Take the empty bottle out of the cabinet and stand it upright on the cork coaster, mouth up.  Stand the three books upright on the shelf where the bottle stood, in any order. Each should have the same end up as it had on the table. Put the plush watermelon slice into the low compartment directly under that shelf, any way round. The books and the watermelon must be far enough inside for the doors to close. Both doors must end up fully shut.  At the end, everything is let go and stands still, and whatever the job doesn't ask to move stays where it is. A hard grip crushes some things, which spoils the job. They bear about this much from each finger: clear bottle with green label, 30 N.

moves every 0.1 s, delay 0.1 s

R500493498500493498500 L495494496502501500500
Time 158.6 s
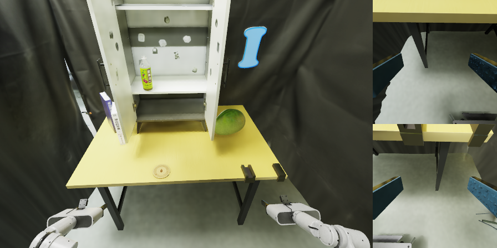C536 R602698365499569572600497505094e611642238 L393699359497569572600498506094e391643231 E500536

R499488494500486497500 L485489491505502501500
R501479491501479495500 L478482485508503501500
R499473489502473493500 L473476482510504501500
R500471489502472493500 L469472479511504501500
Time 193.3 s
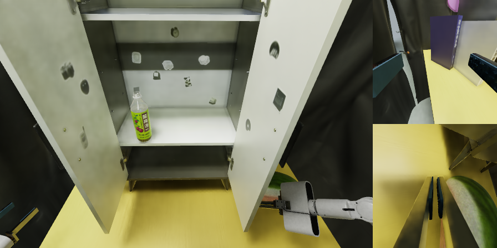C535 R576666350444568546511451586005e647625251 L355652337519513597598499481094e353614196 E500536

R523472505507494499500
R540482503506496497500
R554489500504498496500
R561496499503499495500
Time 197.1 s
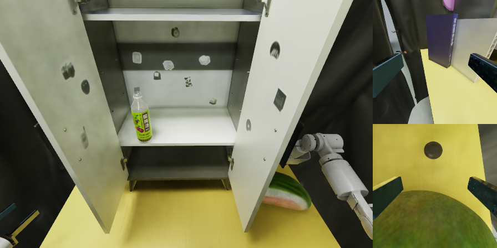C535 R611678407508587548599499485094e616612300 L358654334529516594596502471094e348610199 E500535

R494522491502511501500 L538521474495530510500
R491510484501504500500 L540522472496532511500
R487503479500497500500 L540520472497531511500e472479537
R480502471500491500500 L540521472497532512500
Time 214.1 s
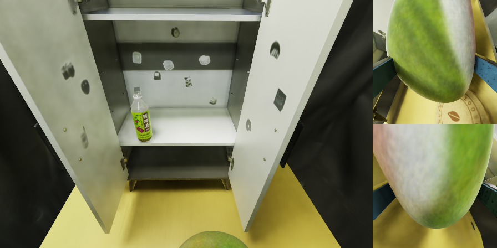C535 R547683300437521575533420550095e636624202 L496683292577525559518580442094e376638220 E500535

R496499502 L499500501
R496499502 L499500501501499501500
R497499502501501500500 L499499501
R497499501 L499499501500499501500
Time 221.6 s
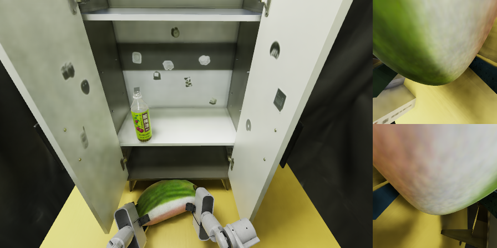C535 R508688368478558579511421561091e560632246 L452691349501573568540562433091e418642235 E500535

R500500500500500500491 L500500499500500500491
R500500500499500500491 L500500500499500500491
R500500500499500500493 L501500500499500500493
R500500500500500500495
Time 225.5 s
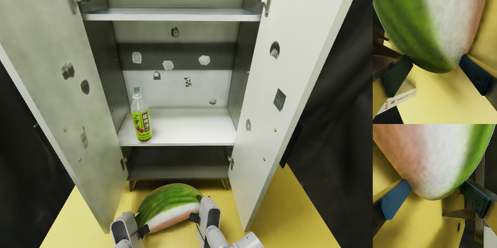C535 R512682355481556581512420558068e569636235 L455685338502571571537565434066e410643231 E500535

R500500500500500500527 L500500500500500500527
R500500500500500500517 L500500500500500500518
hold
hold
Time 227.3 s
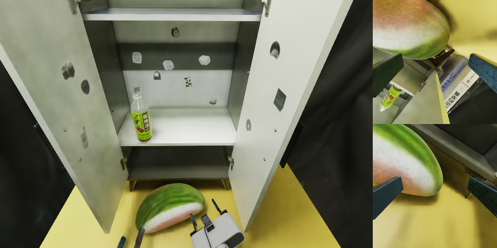C535 R517672347478536591590471533094e565630213 L450684327508517598411546499093e389641220 E500535

R503499502498511531500 L502500496506502544500
R503500504498511531500 L502500497503502545500e521499486
R503501506498510531500 L500499498501501543500e520498484
R505503507497509531500 L498499498499501541500
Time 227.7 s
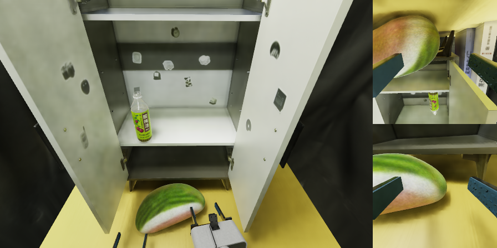C535 R517672348477530593597519517094e565630214 L450682326500513599402478503093e397641217 E500535

R506505512497508531500 L496499500497501540500
R508509515496507531500 L495499501495500539500
R510513520495505529500 L496499506494500539500
R510516524495504528500 L496499511493501539500
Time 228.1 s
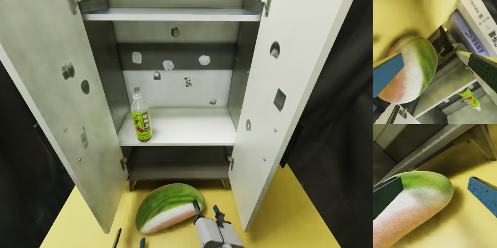C535 R521676354475525593579562504094e571635221 L448682327491518598435425508093e405640213 E500535

R508515527494503526500 L497499517492501537500
R506515529494502524500 L497500522492501537500
R502510525495501518500 L498500520494501529500e516503518
R498506521497500513500 L499500517495500520500e509504519
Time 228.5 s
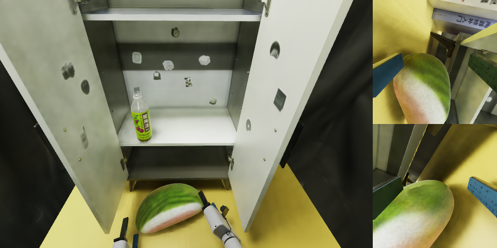C535 R523683365469524592552585495094e581640235 L446682335481523596482404520093e414640214 E500535

R498502511499500507500 L500500510497500510500
R500499503 L500499503
hold
hold
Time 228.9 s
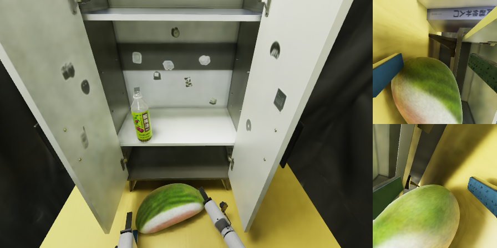C535 R522683368468523592547588494094e583640241 L447682337479524595491403522093e416640218 E500535

hold
R499502504500501500500 L498502506
R497504509499502500500 L496504511500500501500
R495506513499503500500 L495505517499500502500
R493506517500504499500 L494507521498500503500
R492506516500504500494 L494506521e494504523
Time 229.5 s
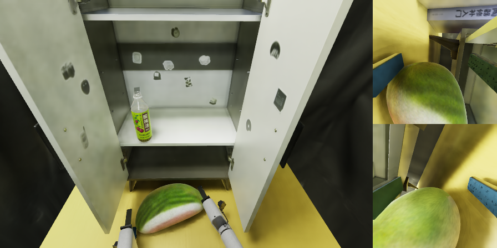C535 R521685372471524593547588492094e578639244 L444684342479524595492403523093e416641222 E500535

R493504516500504500494 L494506520499500502500e492504524
R492505513498502495487 L499502516500501502500
R490506510497500490488 L506499513501503501500
R491506507497499490487 L507498510501503501500
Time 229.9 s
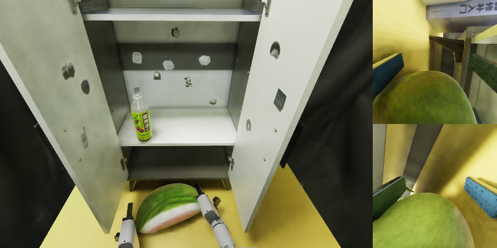C535 R518688378476527593552585489083e569635250 L443686350479525595495403525093e414642230 E500535

R492505506496499491490 L506498509501502501500
R494504505497500493494 L505499507
R494503504498500495500 L505499506501502500500e493501512
R496501502 L503500503e492501509
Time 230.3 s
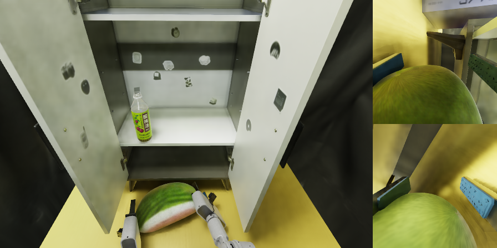C535 R516689382480533592562577485072e562632253 L446686353482524595498403524093e414642233 E500535

Re503501502
Re504502501
hold
hold
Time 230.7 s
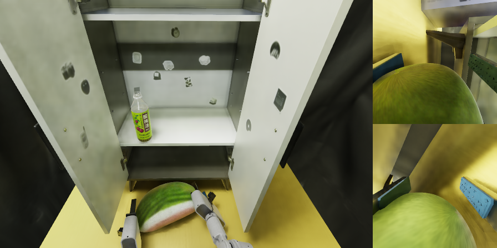C535 R515689382480534592563576485071e561632254 L445686353482523596498403524093e412643235 E500535

hold
L497501495499499498500
L494502489498499496500
L498503490498499496500
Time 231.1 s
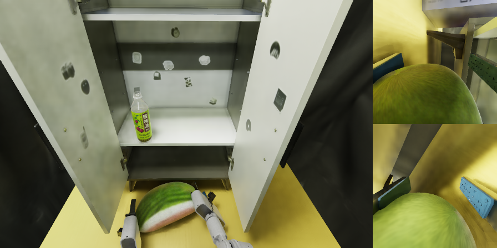C535 R515689382480534592563576485071e561632254 L445686352482525595495403524093e412643234 E500535

L502503494498499497500
L505502499e497501506
L507501502500501499500e496501511
L509499505
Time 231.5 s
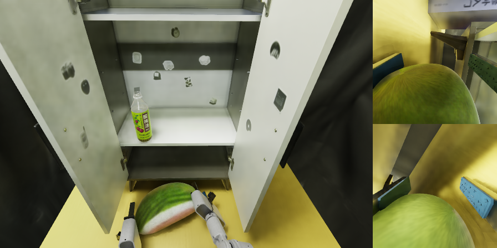C535 R515689382481534592563576485071e561632254 L445686350482527595493404526093e411643233 E500535

L511500506500502498500
L512500506500502498500
L512500505
R498501499 L510500504501501497500e498500513
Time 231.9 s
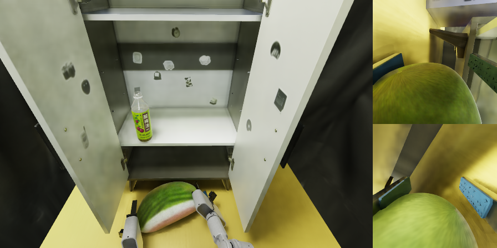C535 R517689383481533593562577485070e561632254 L447686353482527595495404526093e411643236 E500535

R498501499 L509501503500502496500e494501512
R497502498 L507501502500501496500
R497502498 L506501500500501497500
R497502498 L500500500500500500500 B500500500
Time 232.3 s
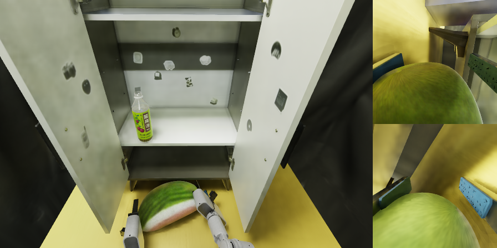C535 R517688383482533593561578485070e561632254 L448686353483526595495404526093e411643239 E500535

R496502498
R496502498 L499498498
R497502498 L495497496
R497502498 L496499497
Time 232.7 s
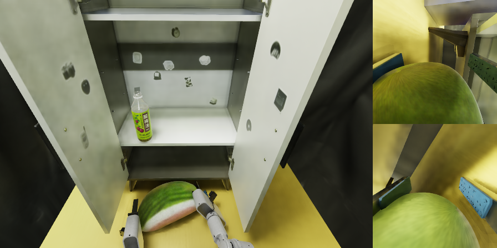C535 R517689382481533592562577485070e561632254 L447686353483526595496404526093e410643238 E500535

R498501499 L499500498
L499500499
R499501499 L499500500
R499501499
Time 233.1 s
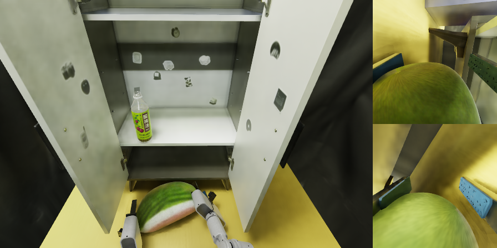C535 R516689382481534592562577485070e561632254 L446686352484527595495404526093e408643237 E500535

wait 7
R498500499499500502500 L501500500500501500495
R497500499498501505500 L501499500501502500495
R497500499498501507500 L502499501501502500489
R497499499497501507500 L502499501501503500490
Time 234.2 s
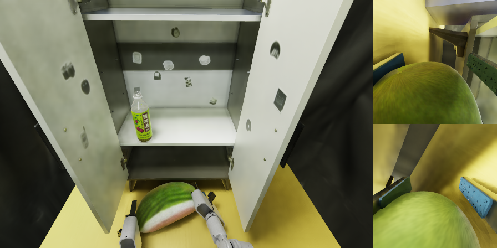C535 R515689382480534592558579483070e562632253 L446686352485526595495404526087e407643237 E500535

R498498499497501507500 L502499501501503500495
R498498499498502507494 L501499501501502501490
R498499499498502507494 L502499501500502501493
R498499499497502507500 L502499501500502501495
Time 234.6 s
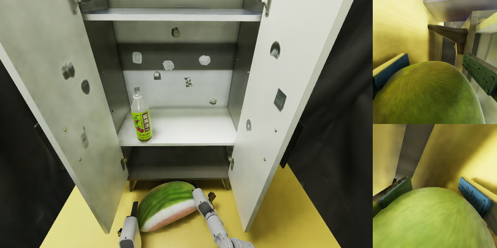C535 R514689381478536591548585478065e562632253 L447686352489525596497403525074e404643237 E500535

R498499499497502507500 L501500501501502500490e493500505
R497498499497502507500 L501499501501502500490e492500505
R498499500498501506500 L501499501501502501495
R498499500498501506495e505502501 L501499501501502501494
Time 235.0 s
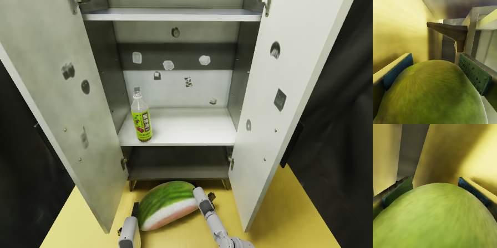C535 R513688381477537590541588474065e563632252 L448686353491524597499403524065e402643238 E500535

R499499500498502506495 L501499501501502500495
R499499500499501504500
hold
hold
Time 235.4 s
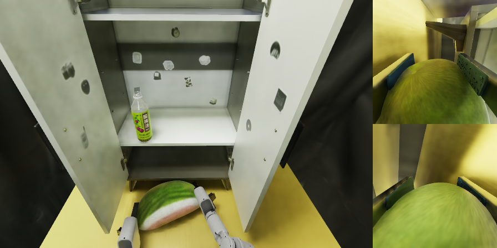C535 R513688381475538589536589472062e564633252 L448686353493524597500403524061e401643239 E500535

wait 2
R500497497501500501500 L502497499501501501500
R500495494502500501500 L503495497502501502500
R501492491504499502500 L504492495504502504500
R502489489506498502500 L505490494505503505500
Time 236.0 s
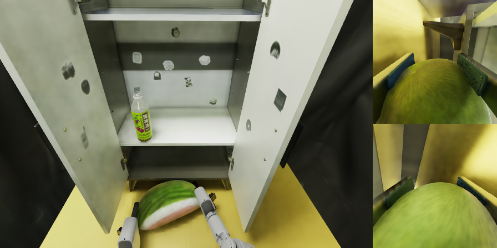C535 R513685379474534591535591476062e567634250 L448684352493520598503402520061e401643238 E500535

R503488487507498502500 L505488493506503506500
R503487485508498503500 L505487492507502506500e504500491
R503487485508498503495 L506487491507502506500e505500489
R503487485508498502495 L507487491506503506500
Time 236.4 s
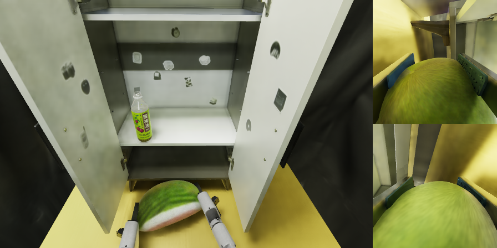C535 R515680373471522593532594488060e575638246 L450678349495510599513402511061e401643237 E500535

R502489488506498502500 L506489493505502505495
R502491490505499502500 L505491494505501504495
R501493492504499502500 L504494496504501503500
R500496495 L503495498502501502500e504500491
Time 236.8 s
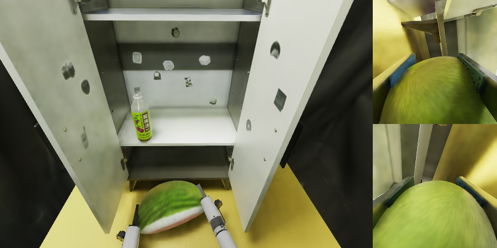C535 R516676369469514594530595496059e581639243 L452675346496504600520402505057e401643235 E500535

R500498497 L502497499e503500491
R499500498 L502499499
hold
hold
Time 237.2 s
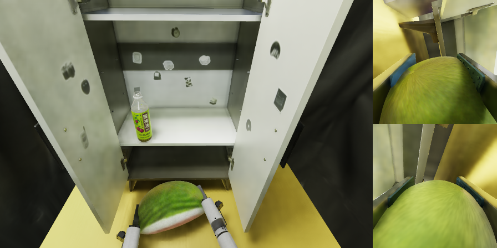C535 R516675368468513594530595497059e582639242 L452674346497503600522402503057e401643234 E500535

hold
R500499499501501501500 L501500502501502496500
R501499498 L500499504501502492500
R503499496500503501500 L500499506500503489500
R506499494500504501500 L501499508500504486500
R506498492501505501500 L501499511500505486500
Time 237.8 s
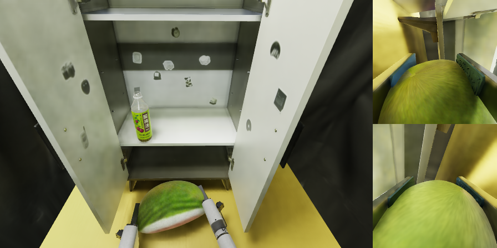C535 R518674367472511595529596497059e579639240 L451674348501502600506400502057e398643236 E500535

R507498492501506501500 L501499512500506487500
R506498492501506502500 L502498512500506490500e491499508
R506498492501505502500 L504498512500505493500e494499507
R506498493501505501500 L505498512500505495500
